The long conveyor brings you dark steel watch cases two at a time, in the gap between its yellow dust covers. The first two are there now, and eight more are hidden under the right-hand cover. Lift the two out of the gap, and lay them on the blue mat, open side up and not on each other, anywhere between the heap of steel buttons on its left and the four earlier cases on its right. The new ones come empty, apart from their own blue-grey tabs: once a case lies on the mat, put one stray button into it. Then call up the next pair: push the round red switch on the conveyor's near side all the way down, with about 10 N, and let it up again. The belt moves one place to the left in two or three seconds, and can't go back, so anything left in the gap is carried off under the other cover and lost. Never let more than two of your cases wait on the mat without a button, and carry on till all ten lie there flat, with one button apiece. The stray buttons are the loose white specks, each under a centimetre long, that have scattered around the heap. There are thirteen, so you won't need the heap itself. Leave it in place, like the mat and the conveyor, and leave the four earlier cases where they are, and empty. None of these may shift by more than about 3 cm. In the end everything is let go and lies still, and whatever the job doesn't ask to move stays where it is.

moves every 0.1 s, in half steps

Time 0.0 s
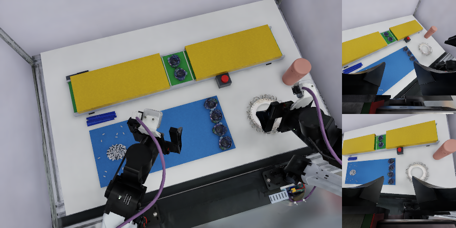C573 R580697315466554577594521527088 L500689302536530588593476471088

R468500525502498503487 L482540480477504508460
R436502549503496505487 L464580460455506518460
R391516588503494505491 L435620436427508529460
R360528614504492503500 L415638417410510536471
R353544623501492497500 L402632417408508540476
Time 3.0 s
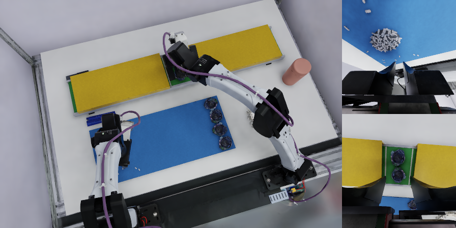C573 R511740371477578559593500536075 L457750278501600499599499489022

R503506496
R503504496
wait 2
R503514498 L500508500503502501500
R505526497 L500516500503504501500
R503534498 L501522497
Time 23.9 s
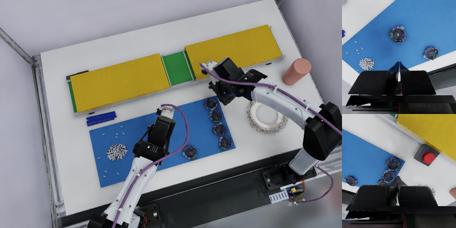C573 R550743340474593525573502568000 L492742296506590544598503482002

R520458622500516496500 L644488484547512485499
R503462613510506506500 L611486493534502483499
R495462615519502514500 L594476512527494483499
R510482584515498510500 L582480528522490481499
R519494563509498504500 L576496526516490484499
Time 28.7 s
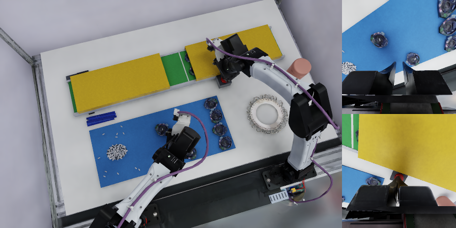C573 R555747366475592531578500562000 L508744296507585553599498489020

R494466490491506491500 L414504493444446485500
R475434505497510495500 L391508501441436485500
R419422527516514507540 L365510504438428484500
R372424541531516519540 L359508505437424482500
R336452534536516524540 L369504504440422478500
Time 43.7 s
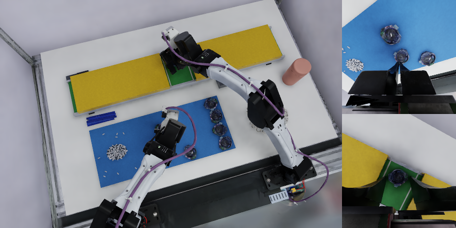C573 R505749385452571552574500567073 L498750295502591542599502489002

L515498503506496494498
L510486513509494495498
L510480515510496494498
L510478515510496494498
L510478515510496494498
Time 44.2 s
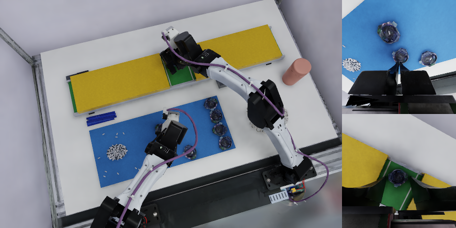C573 R505749385452571552574500567073 L499751294502591542599502490002

L510480513509496495498
L509480511509498495498
L506482510507500496498
L505482509507500496498
L504488507
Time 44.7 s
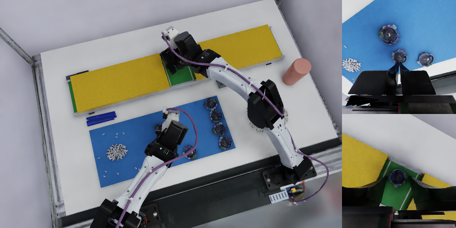C573 R505749385452571552574500567073 L500750295503589545600501491002

L502494503
L502498503
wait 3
L502512503
L502526503
R502500499499500498460 L501534502
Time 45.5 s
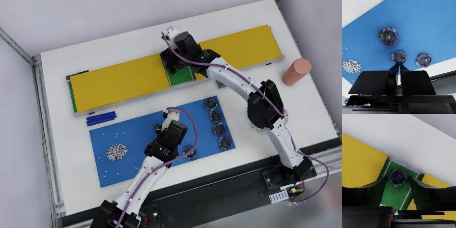C573 R505749385452571552574500568068 L501749297505588547600499491002

R502500499499500498460 L498542497
R499496498500500500460 L493544488493500504499
R498494497500500500460 L491538484491500505499
R488454486505498504460 L491526484491500505514
R479414475507496508460 L490520483491500505514
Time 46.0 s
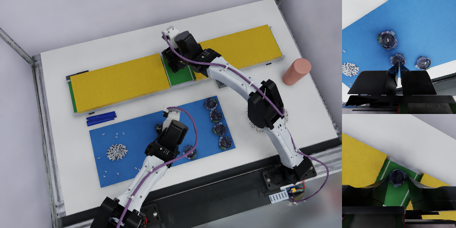C573 R505749386452571552574500568058 L501750298505587549600499491008

R475400427511486512490 L490504483491500505512
R475384386513476516490 L490486483491500505500
R482390341514468517490 L461474483487500505500
R476394328517466518490 L436462488483500503500
R477410334519466522490 L417470482467486498500
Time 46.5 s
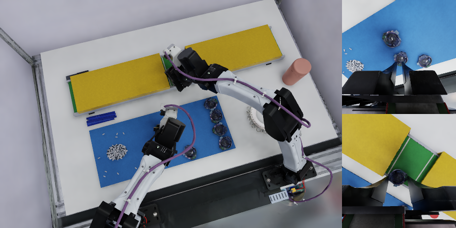C573 R509744360449575542564501577059 L496746299503589546600499494015

R483424345518470520490 L408486471450472496500
R485434346516468521490 L410502470438460491500
R483434342514466522490 L411516472429452487500
R478430354517470527490 L403520478427440483500
R475426368522474531490 L401514486430434482500
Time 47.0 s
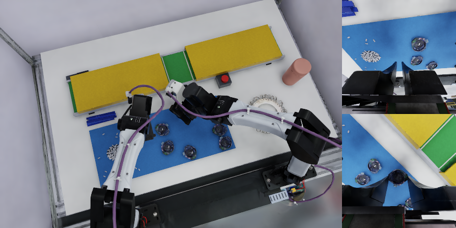C573 R512743330443575532549501587059 L478743303497597525597498523015

R471454390519482530490 L412514506442440482500
R472488408516488528490 L420518521455446484500
R479520441510496522490 L438530521470466487500
R488542466505500518490 L449536515483482491500
R486530492505504518490 L458546498488492491500
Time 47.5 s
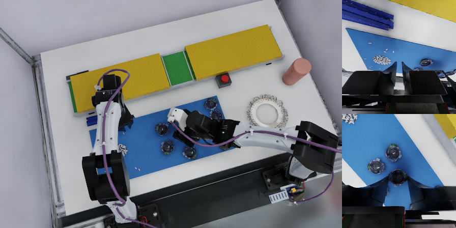C573 R513751309437573526537499593059 L459746313496600506584500554015

R481524503505506518490 L462552498491496491500
R479508507505506518490 L475558491488500491500
R476492506506506519490 L485560481483504491500
R484496504505506513490 L498546476483504491500
R497506499501504506490 L504534475485504490500
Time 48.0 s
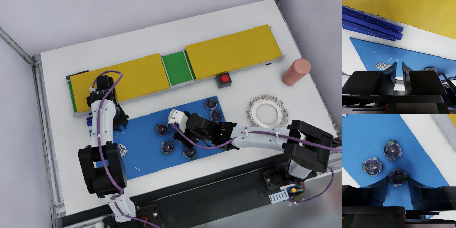C573 R513755309436573526538500593059 L454752315496600504583501555015

R497506499501504506490 L505526472486504492500
R497506499501504506490 L505522472488502491500
R497506499503504505490 L505522472486502492500
R497504499501504506490 L507522471485502490500
R497504499501504506490 L507522471486502492500
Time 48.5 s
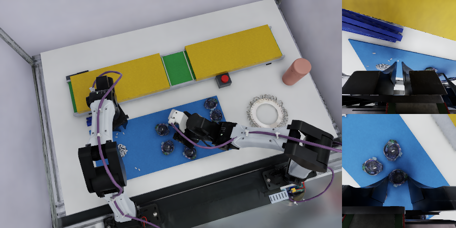C573 R513755309436573526538500593059 L454754314498600503584500555015

R497504499501504506490 L508518473487502493500
R497504499501504506490 L506508478491502496500
R497504499503504505490 L503500489
R497504499501504506490 L502498495
R497504499501504506490
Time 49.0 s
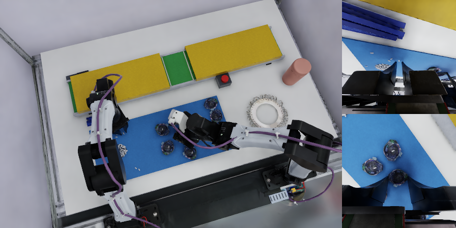C573 R513755309436573526538500593059 L455755312500600499584501554015

R497504499501504506490
R497504499501504506490
R497504499503504505490
R497498499503504505516 L498502501
R500492500501504506516 L498506501500502500500
R500474500501504506515 L500510500500504500500
R498456497501504506500 L500512500
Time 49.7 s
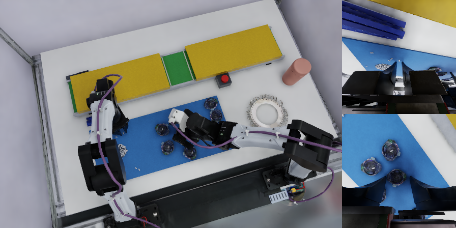C573 R513756310437573527538499592073 L455756311500600498585501553015

R511426499498500501500 L500516500500506500500
R525396504495498498500 L499516503502506499500
R556388535492506493460 L499514507503506501500
R583394564487514489460 L499510510
R596424586485524481460 L500506512
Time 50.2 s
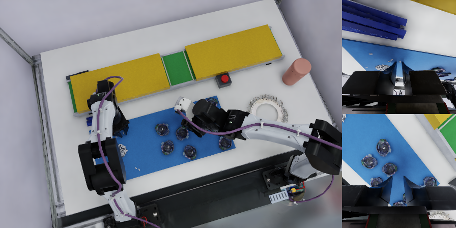C573 R523743317444579526545502589033 L455757310501600496586501551015

R595452593481530474465 L499504510
R596468598480532472470 L499504510
R599482605478532473487 L499504510
R613492609479536470500 L499504510
R619492612480540468500 L499504510
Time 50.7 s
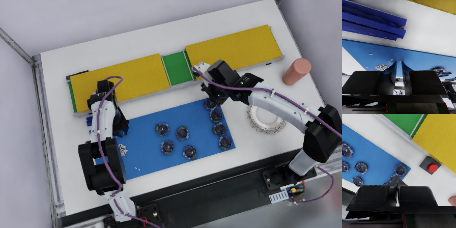C573 R543740341467591527568503573000 L455757310501600496586501551015

R580482607487532477500 L499504510
R542476605493524488500 L499504510
R519480597506512499500 L499504510
R513486593516504507500 L499504510
R528504562509500504500 L499504510
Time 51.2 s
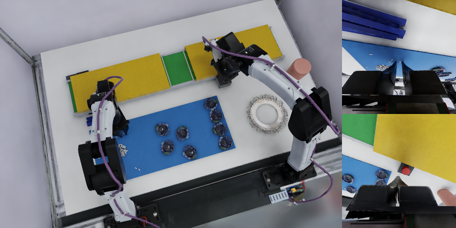C573 R553740361478594526579501562000 L455757310501600496586501550015

R533514543504500500500 L499504510
R516506528 L499504510
R496494518508496502500 L499504510
R486484512509494504500 L499504510
R484480513510494506500 L499504510
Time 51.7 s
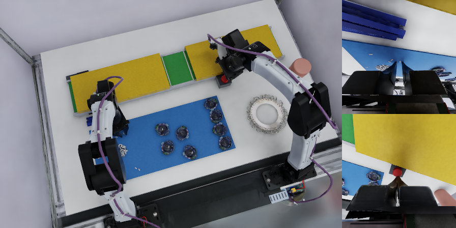C573 R559744364481595524579501561000 L455757310501600496586501550015

R483480511510496506500 L499504510
R483480511510496506500 L498504508
R483480511510496506500 L498504508
R488482511508498507500 L499504510
R491482509507498505500 L499504510
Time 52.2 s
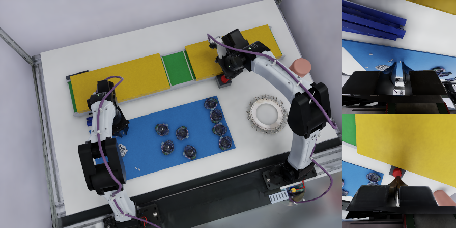C573 R558744365479594526579500562000 L455757310501600496586501550015

R494484506505500504500 L499504510
R497484504 L499504510
R498486501 L499504510
R498486501 L499504510
R498488501 L499504510
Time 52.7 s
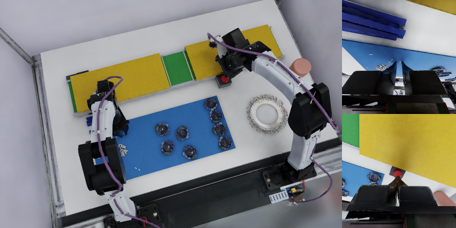C573 R557743365478594527579500562000 L455757310501600496586501550015

R498494501 L499504510
L499504510
R501504497 L499504510
R501504497 L499504510
R501504497 L499504510
R501504497 L498504508
R501504497 L499504510
R501504497 L499504510
R501504497 L499504510
R501504497 L498504508
R501504497 L499504510
R501504497 L499506510504500500485
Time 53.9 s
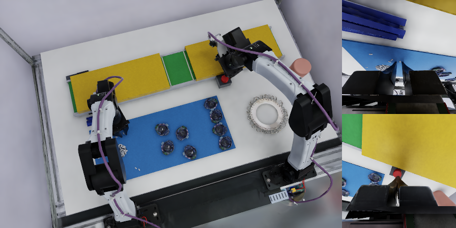C573 R557741366477593528579500562000 L455757310502600497586500550012

R501504497 L499506510504500500485
R501504497 L495506507502500503492
R501504497 L490504503
L490486503
L490470503
L503434501
L517400497498498505499
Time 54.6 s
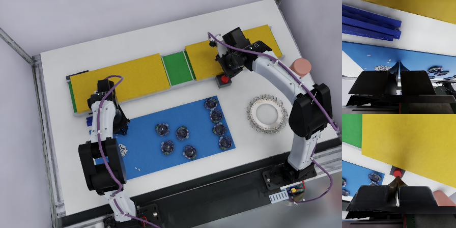C573 R557741366478593528579500562000 L456756312502600499587498550002

L540390526515502510499
L562392546532508512499
L584408531545520516499
L589420519555526520499
L610436501559532520499
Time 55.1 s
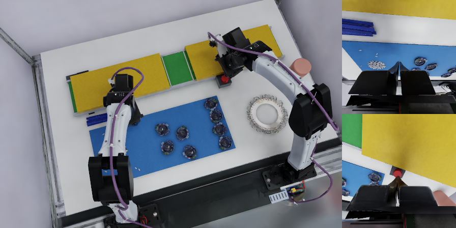C573 R557741366478593528579500562000 L470745317497598519593495537002

L632446498564534520499
L654448510569542517499
L665448521572546515499
L626462505562540513499
L586478482551532513499
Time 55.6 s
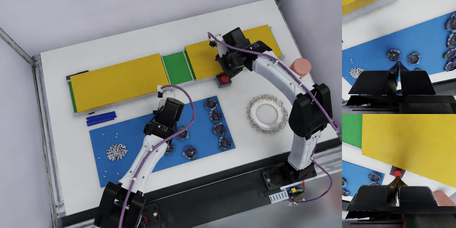C573 R557741366478593528579500562000 L499743314502587549600496502002

L555480488536516507499
L548472508530506504499
L551472526525500500499
L553490521518498499499
L541514507507496501499
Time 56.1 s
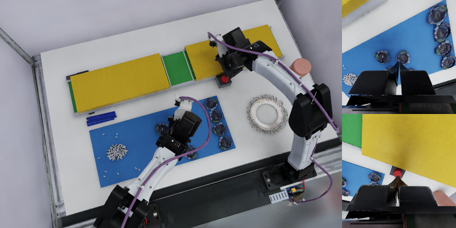C573 R557741366478593528579500562000 L512746311506580560599500490002

L524526498499494503499
L511512499499492503499
L503498501501492502499
L497488504503492501499
L497484504504492500499
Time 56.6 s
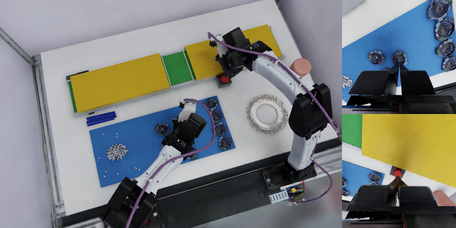C573 R557741366478593528579500562000 L514750310506581558599501490002

L497484504504492500499
L496484505504494500499
L497486504503494501499
L499486503
L498486501
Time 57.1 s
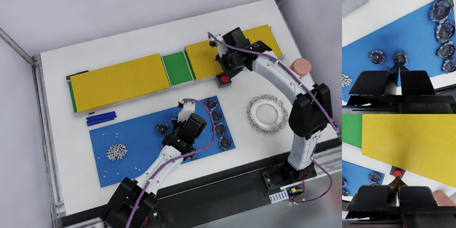C573 R557741366478593528579500562000 L514750310503581559600501493002

L501486502
L501488502
L502488503
L501492502
L501492502
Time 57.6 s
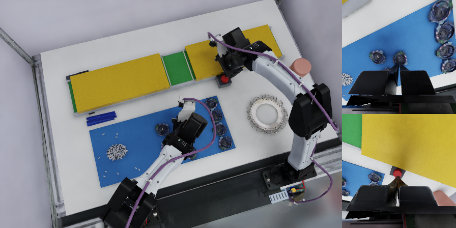C573 R557741366478593528579500562000 L514749311503581559600501493002

L500494500
L500496500
hold
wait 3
R500508500 L500514500
R500516500 L500526500
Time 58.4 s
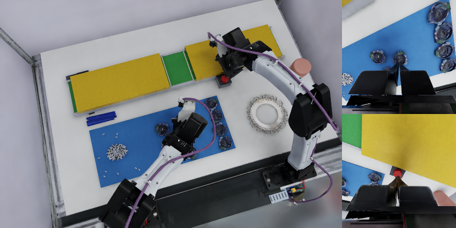C573 R557742366478593528579500562000 L514748311503580560600501493002

R500528500 L500532500
R499536503 L499540498
R497540506 L497542495
R496540509 L495540491
R494540510505500502500 L495534491496502505514
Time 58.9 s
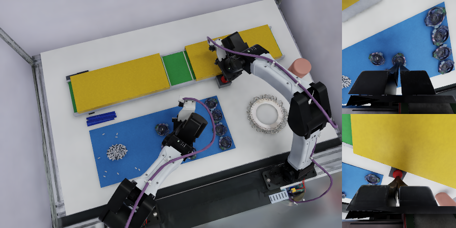C573 R558747364479594526579501562000 L515748312505578562600499493002

R494546510 L494530490496502505514
R494540510 L491514489494502506512
R494540510 L491496489494502506500
R494540510 L458488482490506506500
R494540510 L427478479488512507500
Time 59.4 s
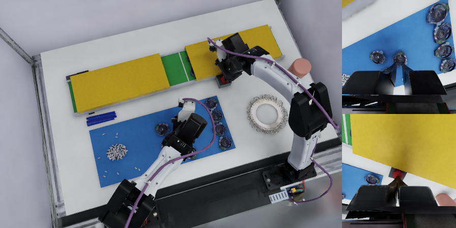C573 R558748364478594527579501562000 L513747311504580560600500493014

R494538510 L409484468475534512506
R494538510 L400504455460554518506
R498514501499500498500 L397530443446572526505
R502492492495500496500 L398534444439584527500
R481458511502504499500 L376522459443586525500
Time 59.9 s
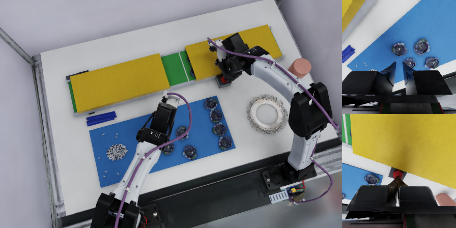C573 R558747364478594527579501562000 L494743308507588546596506473020

R458424528510508501500 L355520466442586523500
R404408546527512515540 L335522466440582524500
R364406555541516525540 L328520467440580524500
R340432545544518530540 L353518474443578520500
R326452549546518534537 L379518480445576517500
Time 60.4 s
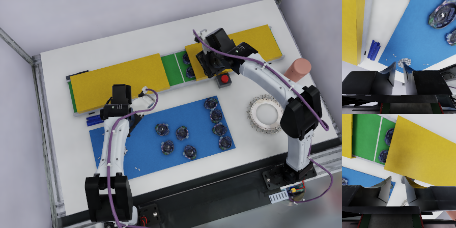C573 R537736368471587540580499559048 L458741310502599516576509436020

R352476534539518529533 L414524493456568511500
R383488519531518524520 L433530503464558509500
R411488522523516517500 L443542500477542504500
R421486530519514514500 L442550498486526499500
R442504535512510509500 L441558492489514497500
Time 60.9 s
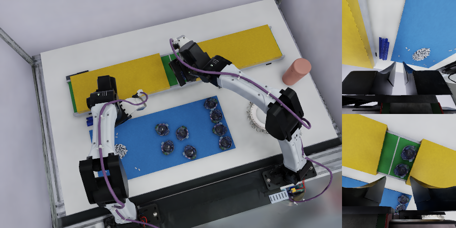C573 R516740367466580549583500556075 L444743314498600506557506418020

R457520530507508505500 L444568494491508496500
R477508524506506503500 L465578483485506494500
R484488525509506504500 L484584468480506493500
R484468525511506508500 L498572464479506491500
R486458524512506509500 L505556468482506492500
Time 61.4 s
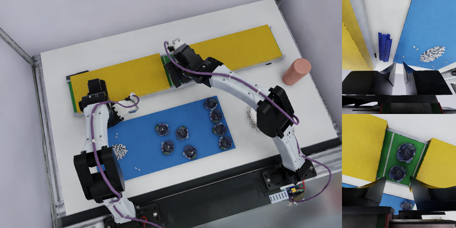C573 R513747368468582548583500555075 L438750314498600504555504417020

R488460523511504508500 L504542475484504493500
R489464522511504508500 L504538475487502493500
R490466519510504506500 L505538472486502492500
R494478515509502504500 L505538472486502492500
R496484509506502503500 L506534474486502492500
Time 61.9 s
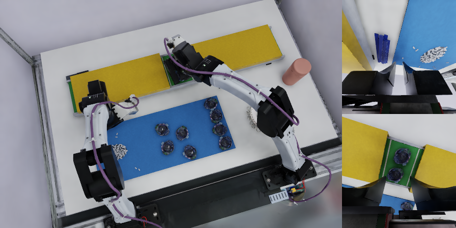C573 R512743370468579552584499554075 L437753312499600501555501416020

R497490504 L508524482490502494500
R498492501 L509510491495502496500
R500494500 L509500495
R499494498 L508498498
R501496497 L506498499
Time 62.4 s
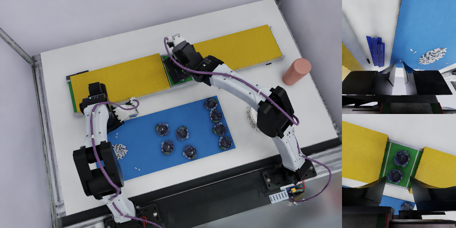C573 R512743371467578553585499553075 L438756310501600498554498416020

R503496496 L504498500
R503496496
R503496496 L501496502
R503496496 L498496501
R503498496 L498496501
L498496501
L499496503
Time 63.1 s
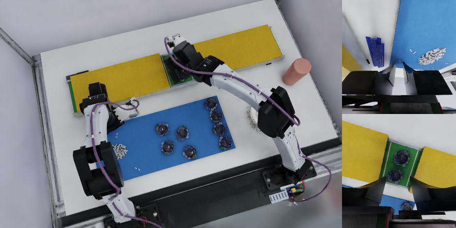C573 R512742370467578553585499553075 L438756310501600498554498416020

L498496501
L498496501
hold
L501496502
L501496502
hold
R496502497500518500500 L498502501
R493504495500536500500 L499506498500504500500
R492506493499552498500 L499510498500506500500
R493510495499562498500 L501516497500508500500
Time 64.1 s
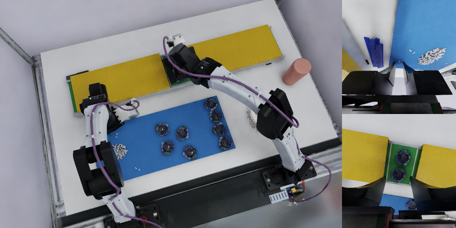C573 R510740369471577557589501545075 L438756310501600497554497416020

R503530501497558495500 L501512497500508500500
R519558501492550490500 L499508503503506501500
R530574501492536486500 L498504505
R529572502492524486500 L498504505
R523560503496514489500 L498502505
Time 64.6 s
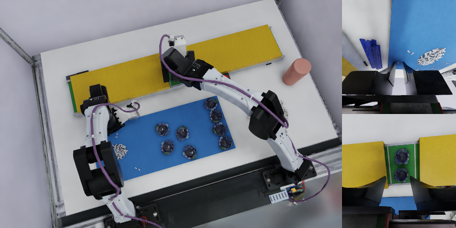C573 R508741368483576563598504522075 L438757309501600496552496415020

R520558503496510489500 L498502505
R519564501495506487500 L498502505
R515562503496506489500 L498502505
R512556505498504488500 L498502505
R512554505498504488500 L498502505
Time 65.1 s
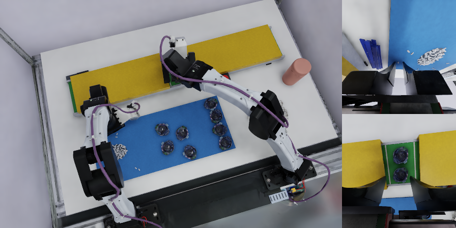C573 R508743368484576563598504520075 L438757309501600497551497414020

R514550504498504488500 L498502505
R514550504496504489500 L498502505
R514550504496504489500 L498502505
R513546502497504490500 L498502505
R510530501496502493500 L498502505
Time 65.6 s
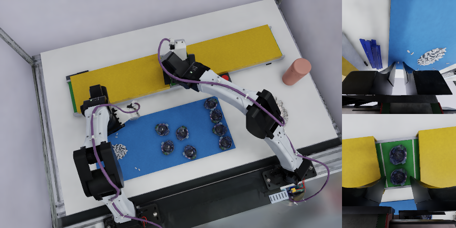C573 R510748369489577563598499518075 L438757309501600497551497414020

R502512499 L498502505
R499504498 L498502505
R498502497 L498502505
R498502497 L498502505
R495502496 L498502505
R495502496 L498502505
R495502496 L498502505
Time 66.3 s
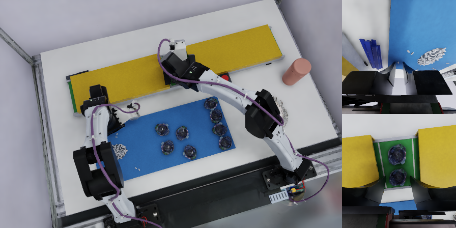C573 R510749369490577562598498518075 L438757309501600497551497414020

R498502497 L498502505
L498502505
L498502505
L498502505
R499500498500500500460 L498502505
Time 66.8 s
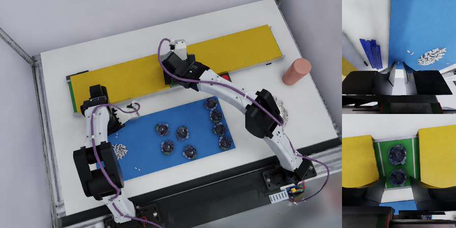C573 R510749369490578562598499518075 L438757309501600497551497414020

R499500498500500500460 L498502505
R503498501502500499460 L498502505
R503494501503502498460 L498502505
R500462484503500496460 L498502505
R496428468503500496460 L498502505
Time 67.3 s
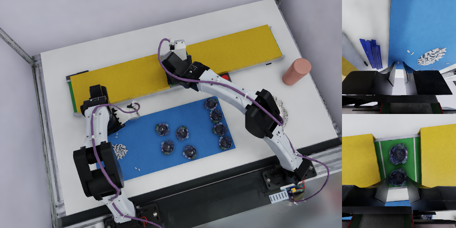C573 R510749368489579560598499519050 L438757309501600497551497414020

R458406450507486508490 L498502505
R420388442515472524490 L498502505
R428404428515456524490 L498502505
R435412412513440523490 L498502505
R423420366510424522490 L498502505
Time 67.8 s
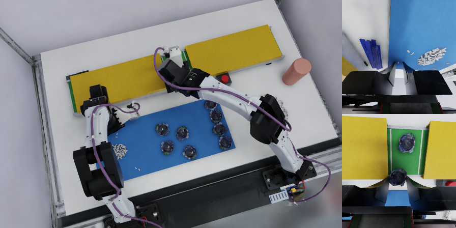C573 R507744356481580558594497534050 L438757309501600497551497414020

R409426336508414523490 L498502505
R408434318509410520490 L498502505
R424438327511414517490 L498502505
R439440341511418517490 L498502505
R445442348511420517490 L498502505
